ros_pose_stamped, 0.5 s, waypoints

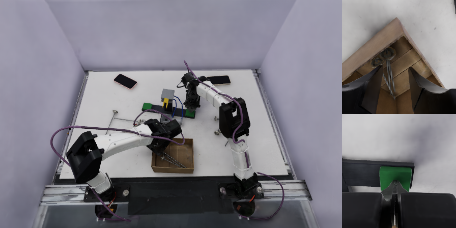R 425 -105 42, 26 -3 -97, -17 -99 -2, 0. L 191 54 83, 34 13 -93, 76 -62 19, 44. Camera -158 15 926, 53 -1 -85, -2 -100 0
right_pose: {position: {x: 0.4248, y: -0.1050, z: 0.0417}, orientation: {x: 0.988, y: -0.085, z: 0.132, w: 0.003}}
right_gripper: {position: 0.0000}
left_pose: {position: {x: 0.1910, y: 0.0539, z: 0.0833}, orientation: {x: 0.881, y: 0.435, z: 0.183, w: 0.019}}
left_gripper: {position: 0.0441}

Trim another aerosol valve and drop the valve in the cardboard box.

right_pose: {position: {x: 0.4249, y: -0.1050, z: 0.0306}, orientation: {x: 0.988, y: -0.085, z: 0.128, w: 0.006}}
left_pose: {position: {x: 0.2046, y: 0.0649, z: 0.1144}, orientation: {x: 0.907, y: 0.384, z: 0.171, w: 0.018}}
left_gripper: {position: 0.0450}
